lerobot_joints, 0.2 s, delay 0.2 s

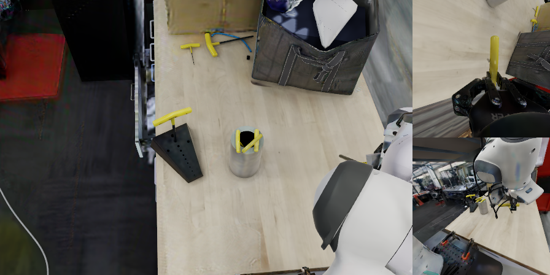R joints -36 6 -4 -139 73 153 -22, 451 -323 211, 58 8 -81, 80 8 59, 19. Camera -76 181 1197, 56 -4 -83, -9 -100 -1
{"j1.pos": -36.4, "j2.pos": 6.0, "j3.pos": -3.9, "j4.pos": -139.1, "j5.pos": 72.9, "j6.pos": 152.6, "j7.pos": -22.3, "grip.pos": 22}

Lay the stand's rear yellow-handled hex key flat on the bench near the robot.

{"j1.pos": -41.9, "j2.pos": 11.1, "j3.pos": -7.6, "j4.pos": -134.2, "j5.pos": 74.5, "j6.pos": 143.9, "j7.pos": -32.3, "grip.pos": 0}
